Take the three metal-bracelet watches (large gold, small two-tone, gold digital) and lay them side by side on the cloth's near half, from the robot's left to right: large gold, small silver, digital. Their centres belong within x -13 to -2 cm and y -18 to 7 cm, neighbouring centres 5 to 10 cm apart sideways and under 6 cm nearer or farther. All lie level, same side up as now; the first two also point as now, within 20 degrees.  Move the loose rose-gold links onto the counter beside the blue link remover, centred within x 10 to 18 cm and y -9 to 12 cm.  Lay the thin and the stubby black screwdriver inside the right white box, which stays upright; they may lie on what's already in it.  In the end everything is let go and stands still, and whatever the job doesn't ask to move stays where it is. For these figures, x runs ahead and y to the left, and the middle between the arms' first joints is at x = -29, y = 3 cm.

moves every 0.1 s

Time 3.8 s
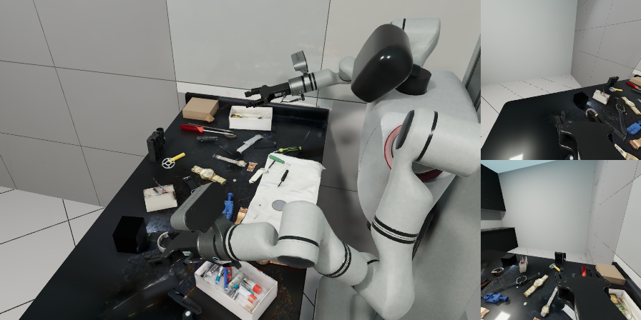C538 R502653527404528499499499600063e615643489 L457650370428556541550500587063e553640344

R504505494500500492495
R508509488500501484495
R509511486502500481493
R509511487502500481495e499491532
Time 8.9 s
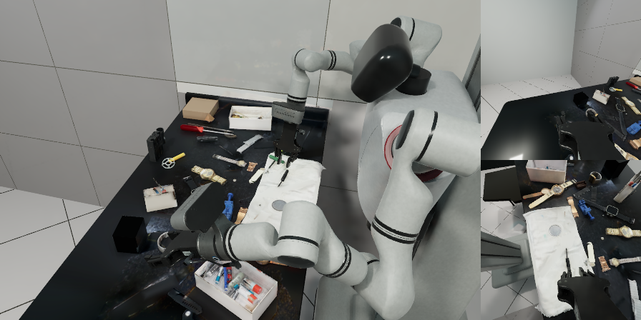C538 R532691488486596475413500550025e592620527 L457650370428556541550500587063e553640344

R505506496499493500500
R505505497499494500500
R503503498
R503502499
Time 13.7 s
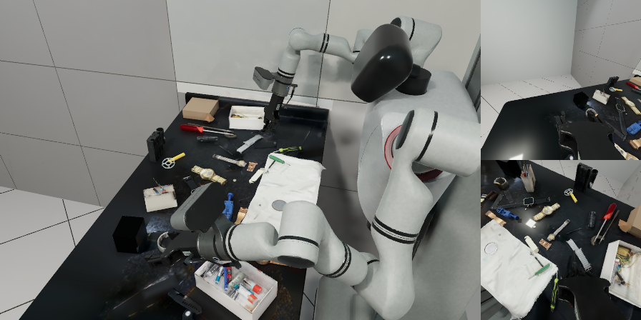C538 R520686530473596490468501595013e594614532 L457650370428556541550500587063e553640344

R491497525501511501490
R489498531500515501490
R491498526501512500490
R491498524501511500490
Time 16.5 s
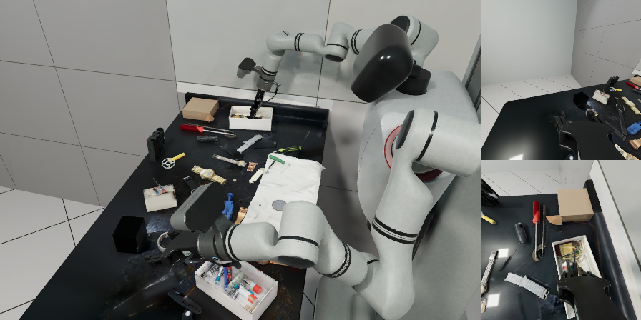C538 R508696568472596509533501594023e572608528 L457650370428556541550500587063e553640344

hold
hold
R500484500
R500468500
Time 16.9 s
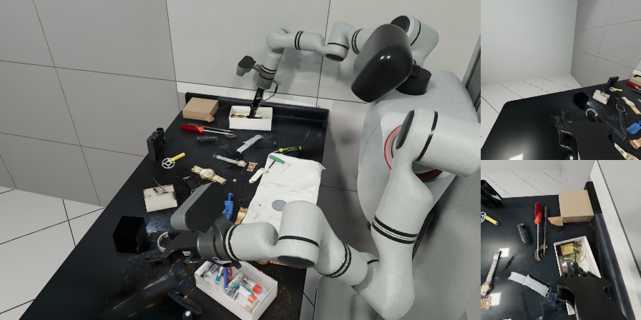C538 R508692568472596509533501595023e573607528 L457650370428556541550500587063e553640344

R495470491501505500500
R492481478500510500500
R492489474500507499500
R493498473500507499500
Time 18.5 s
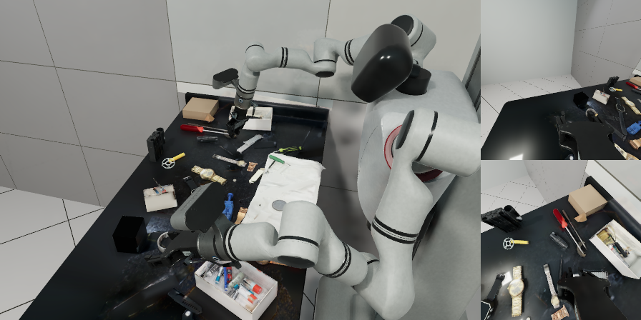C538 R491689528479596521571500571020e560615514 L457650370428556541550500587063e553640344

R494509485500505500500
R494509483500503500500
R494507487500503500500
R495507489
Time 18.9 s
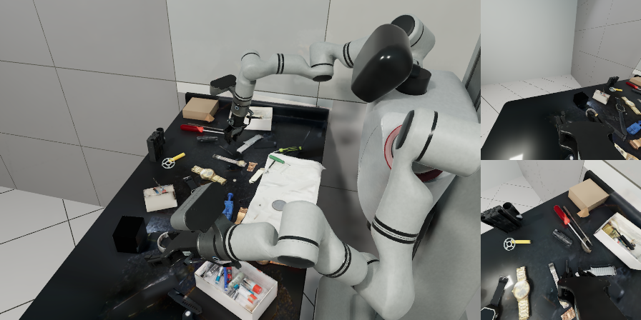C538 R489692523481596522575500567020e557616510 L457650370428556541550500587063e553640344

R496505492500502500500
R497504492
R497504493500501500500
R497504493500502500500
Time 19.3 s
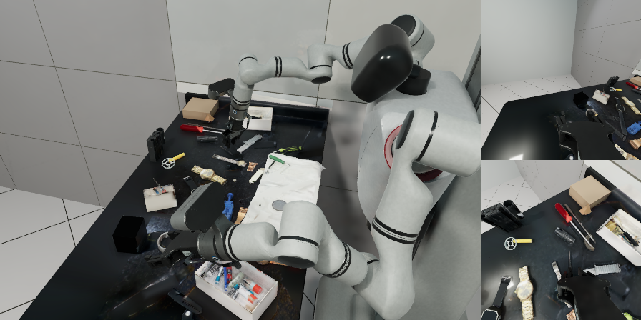C538 R488694520481596522576500564020e556616507 L457650370428556541550500587063e553640344

R497504493
R498503495
R499501498
hold
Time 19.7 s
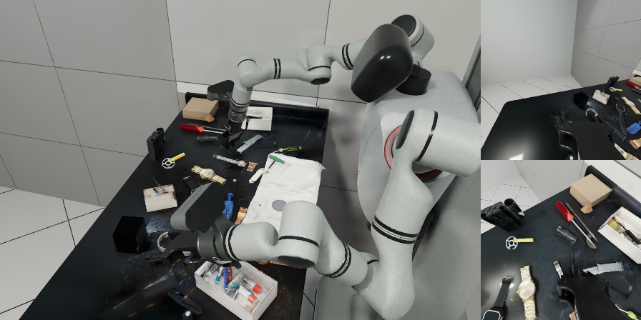C538 R487695519481596523577500564020e555616506 L457650370428556541550500587063e553640344

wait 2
R497509505
R493517510
R496516506
R497512499
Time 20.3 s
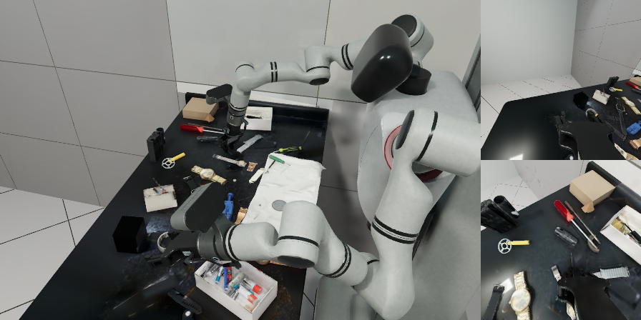C538 R486700522481596523577500564020e554616505 L457650370428556541550500587063e553640344

R499508498
R500505499
R500503500500499500489
R500504500500499500489
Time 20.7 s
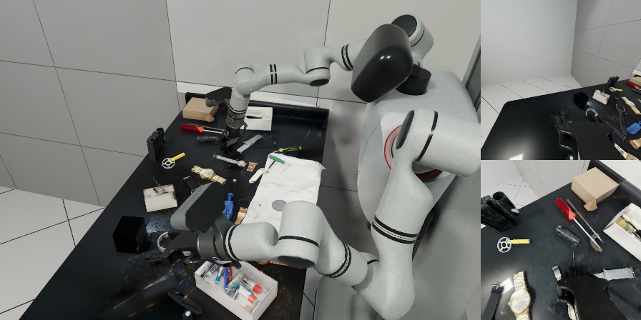C538 R485702521481595523577500564012e553616504 L457650370428556541550500587063e553640344

R501503500500499500484
R502502500500500499490
R501501500500500500494
R501501500500500500494
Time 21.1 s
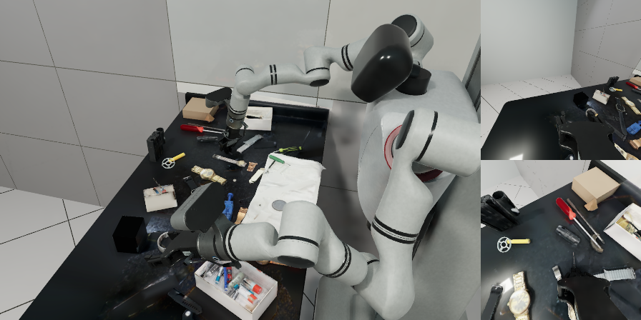C538 R485702521481595523576500565006e553616503 L457650370428556541550500587063e553640344

R501501500500500500494
R502495500
R501489500
R500467501
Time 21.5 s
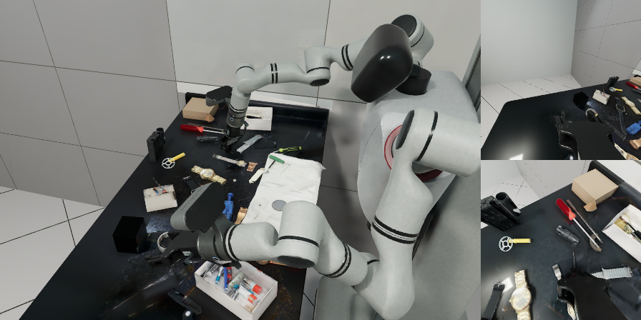C538 R486699521481596523576500565006e554616505 L457650370428556541550500587063e553640344

R500448501
R498464503
R498488503
hold
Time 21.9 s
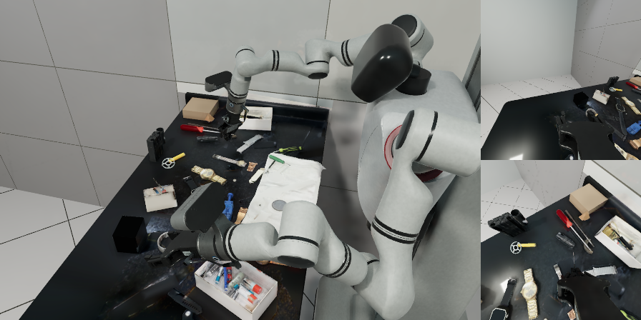C538 R486688521481595523576500565006e554612508 L457650370428556541550500587063e553640344

hold
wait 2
R505498513500496500494
R511497527500492501494
R516498537500493501494
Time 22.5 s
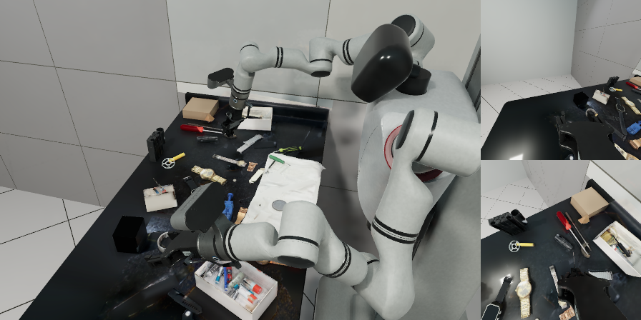C538 R488687527479595521571500571006e558613513 L457650370428556541550500587063e553640344

R517499536501493501494
R515498535501492501494
R515498534500492501494
R515497535500492502494
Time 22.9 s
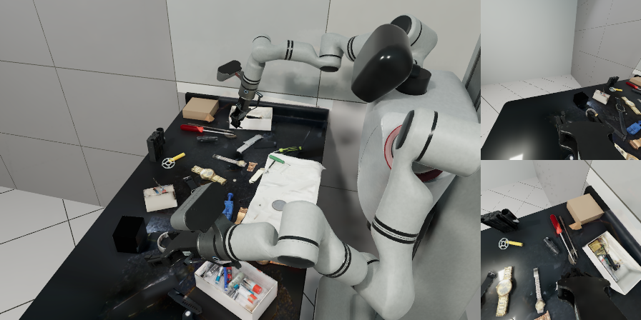C538 R493686539475595519562500579006e566613521 L457650370428556541550500587063e553640344

R515498535501492502494
R515499534501493501494
R515498533501493501494
R516498535501492501494
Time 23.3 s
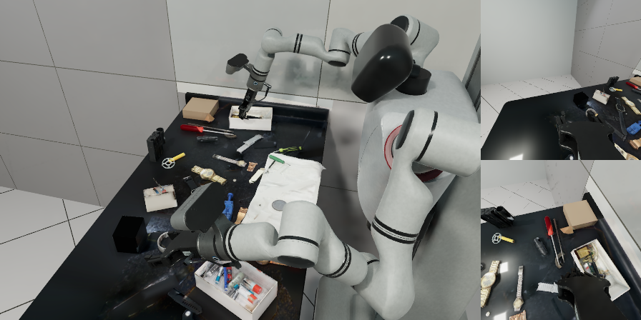C538 R499685554470594516548500588006e574611527 L457650370428556541550500587063e553640344

R516498535500493501494
R516499535500493501494
R515499535501492501494
R514500532500493501494
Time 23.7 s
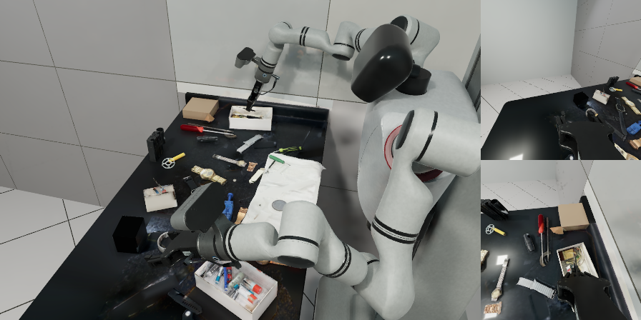C538 R505685566468594513537500593006e578608531 L457650370428556541550500587063e553640344

R508500518
R503507509
R500514505500498501495
R502517505
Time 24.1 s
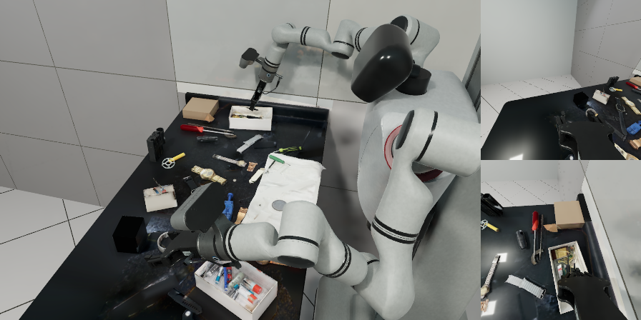C538 R508689573467594512534500594006e577607531 L457650370428556541550500587063e553640344

R500514503
R499511502500499501495
R500507501
R499506500
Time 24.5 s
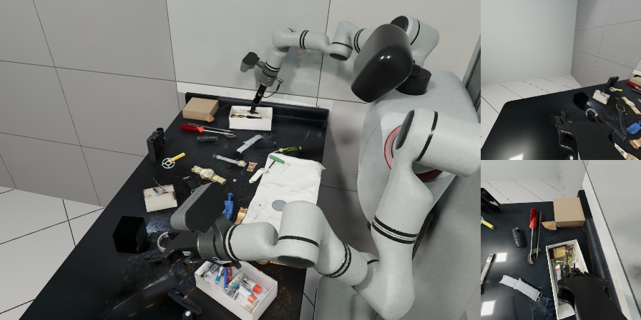C538 R509693574467594512533500594006e576608530 L457650370428556541550500587063e553640344

R499507499
R499508498
R499506499
R499504499
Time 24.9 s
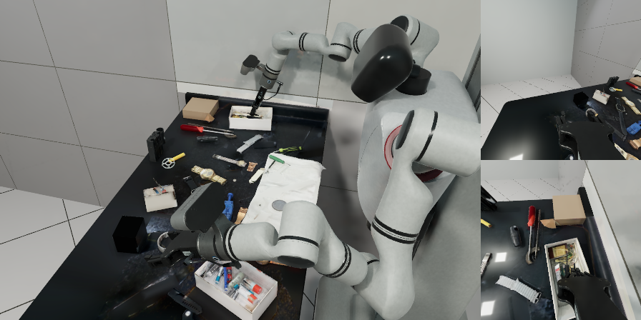C538 R509695574467594512533500594006e575608529 L457650370428556541550500587063e553640344

R498503498
R499501499500500501514
R500499499500500500512
R501499500500500500509
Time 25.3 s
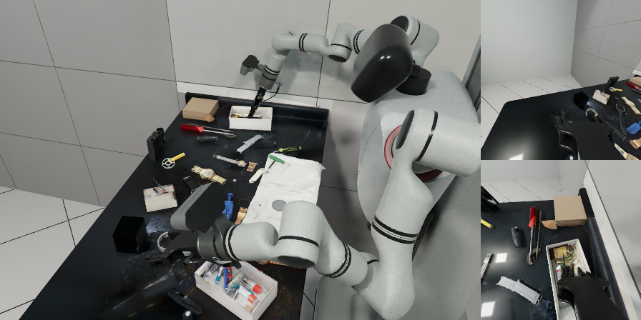C538 R508695573466593512533500595017e575609529 L457650370428556541550500587063e553640344

hold
hold
hold
hold
R501485501
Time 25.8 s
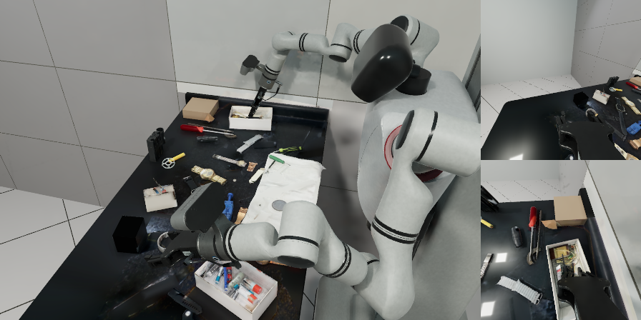C538 R508695573466593512533500595017e575609529 L457650370428556541550500587063e553640344

R500469500
R497469489500501498500
R496478477499502496500
R497488477499500496500
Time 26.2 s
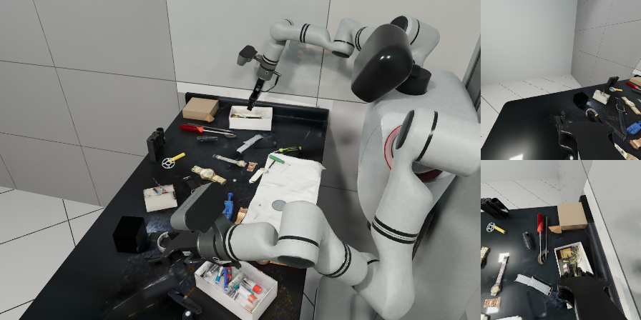C538 R507684568468594511535501594017e578606531 L457650370428556541550500587063e553640344

R496496477499500496500
R493501470499501496500
R490503464499500497500
R491504464499499497500
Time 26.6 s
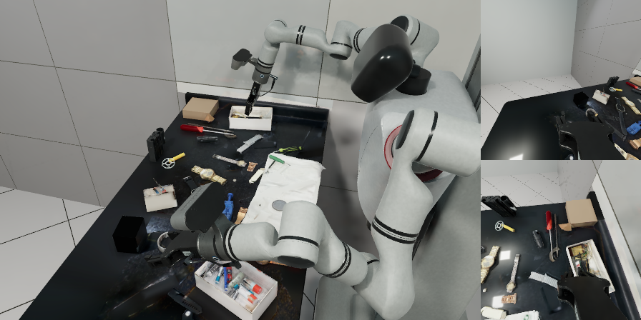C538 R504684556474596510537500593017e575607529 L457650370428556541550500587063e553640344

R492504465498500496500
R491503465498500496500
R490503465499500497506
R491504463499500497506
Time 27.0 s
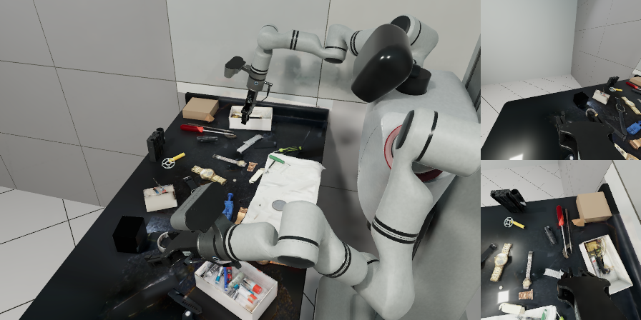C538 R501685542479597508539501592021e570609526 L457650370428556541550500587063e553640344

R491504464499500496500
R491503465499500496500
R490503463498501497500
R492504465498501497500
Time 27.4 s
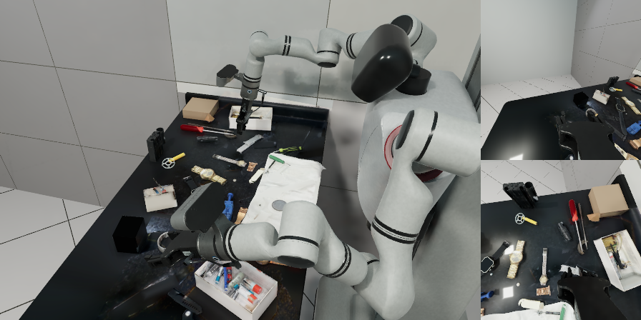C538 R497686528483598506541501591023e563610520 L457650370428556541550500587063e553640344

R492507465499500496500
R492509466499500496500
R492509467499500497500
R496506480
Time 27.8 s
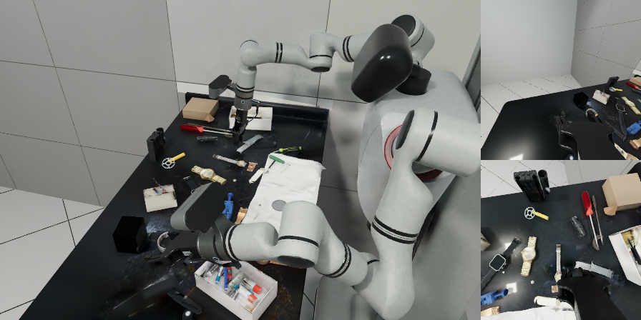C538 R495689516488599505542500591023e557610514 L457650370428556541550500587063e553640344

R497507484499500498500
R497508486
R495508484499500499500
R496507487
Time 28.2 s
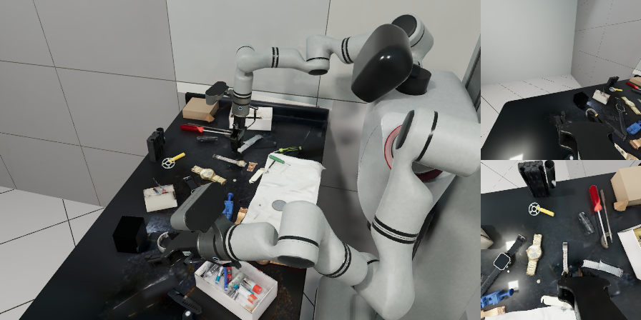C538 R494692511490599504543501590023e554611510 L457650370428556541550500587063e553640344

R498506490500500499500
R498505492
R498504493
R498504493500500499500
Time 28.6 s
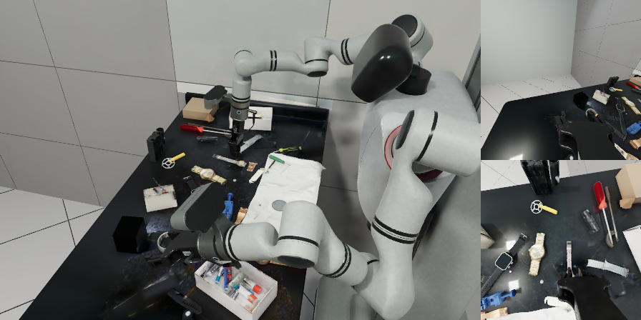C538 R493694508491600504543501590023e553611508 L457650370428556541550500587063e553640344

R498504492
R498503493
R499502496
hold
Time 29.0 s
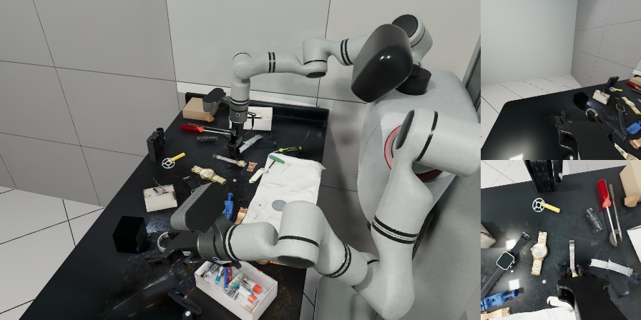C538 R492695506491600504543500590023e551611506 L457650370428556541550500587063e553640344

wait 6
R496509501
R493518502
R496517500
R498512498
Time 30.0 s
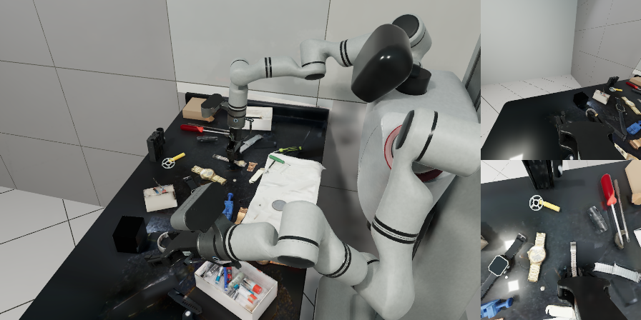C538 R491700507492600504543500590023e550611503 L457650370428556541550500587063e553640344

R499508499
R500505500
R499503500500500499490
R500503500500500499490
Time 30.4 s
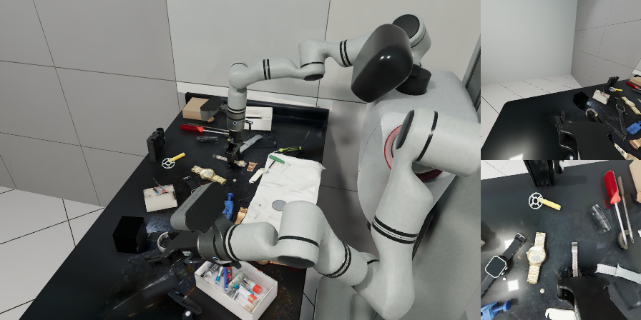C538 R490702506492600504543500590017e548610501 L457650370428556541550500587063e553640344

R500502500500500500480
R501501500500500500486
R501501500500500500488
R501501500500500500488
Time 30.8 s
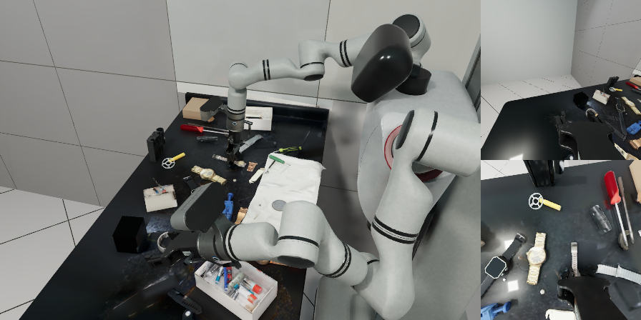C538 R490702506492600504543500590013e548610501 L457650370428556541550500587063e553640344

R502501500500500500488
R502495500
R501489501
R499474502
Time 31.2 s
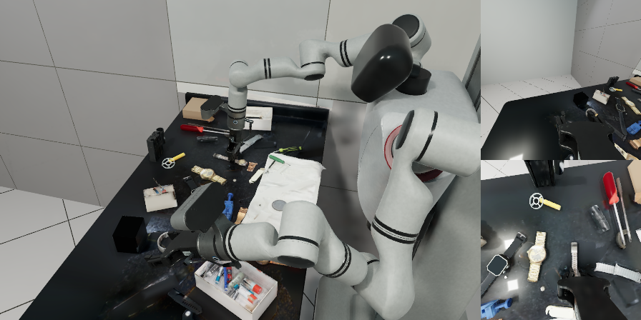C538 R491700506493600504543500590013e549610502 L457650370428556541550500587063e553640344

R499462501
R498475501
R499492502
hold
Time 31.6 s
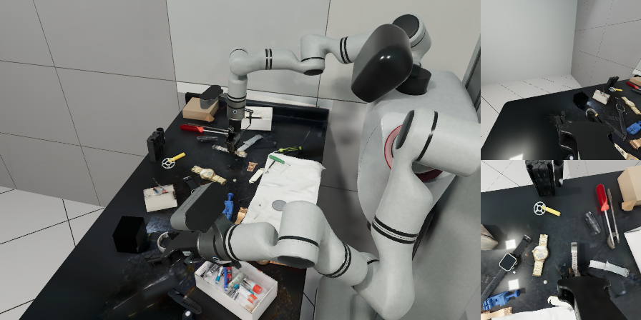C538 R491692506492600504543500590013e550609505 L457650370428556541550500587063e553640344

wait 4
R510499489
R520499478
R525503478
R526504479
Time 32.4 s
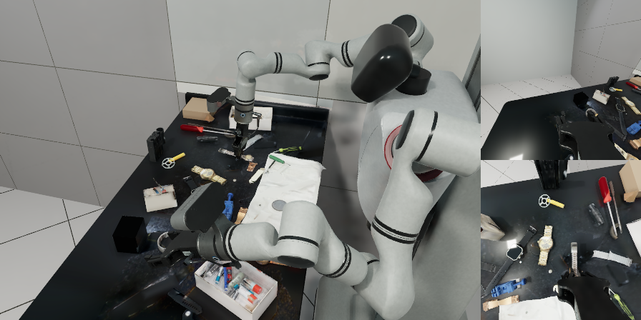C538 R497691498491600504543500590013e554614507 L457650370428556541550500587063e553640344

R526502476
R525502476
R525502476
R525502475
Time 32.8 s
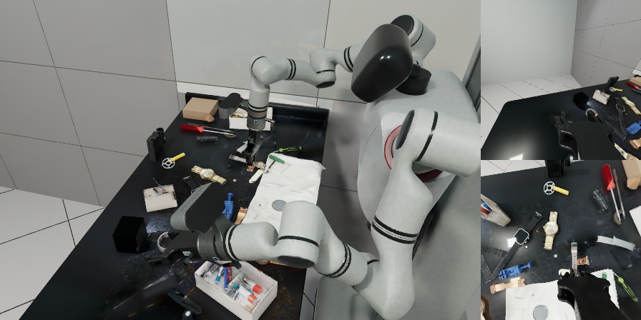C538 R506691490491600504543500590013e559620507 L457650370428556541550500587063e553640344

R524503476
R524502476
R525501475
R523502476
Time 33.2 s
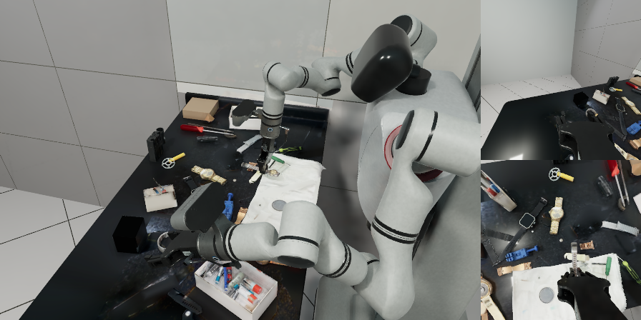C538 R515691480492600504543500590013e562625505 L457650370428556541550500587063e553640344

R524502476
R525501474
R523501475
R523503475e501502496
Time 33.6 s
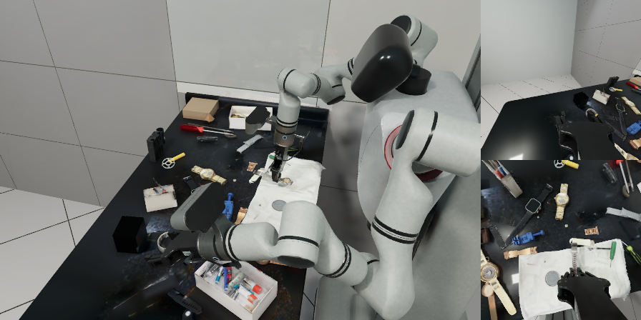C538 R525691470492600504543500590013e564629500 L457650370428556541550500587063e553640344

R524504474e499500498
R521503477
R515508483
R511512487
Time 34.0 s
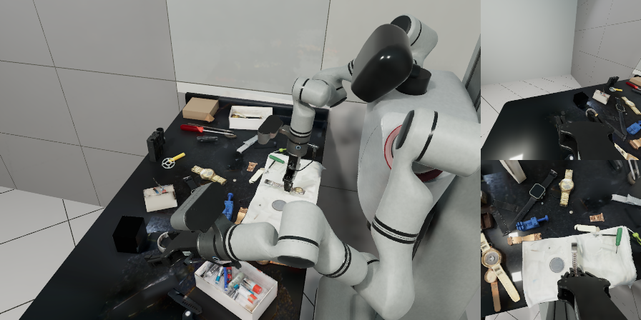C538 R534694461492600504543499590013e565630499 L457650370428556541550500587063e553640344

R509512489e498497504
R507510490e495493507
R504508495
R503505497
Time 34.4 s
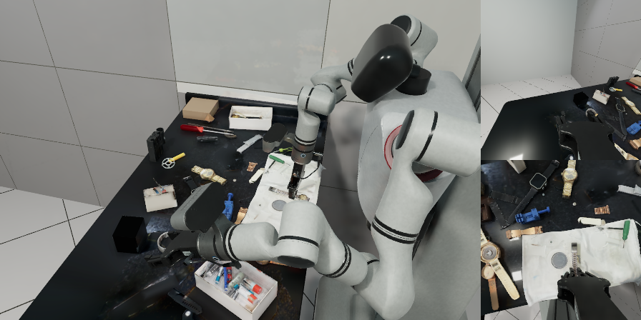C538 R536698458492600504543500590013e564630499 L457650370428556541550500587063e553640344

R501505498
R501507499e498496505
R500508499e497495506
R499505501
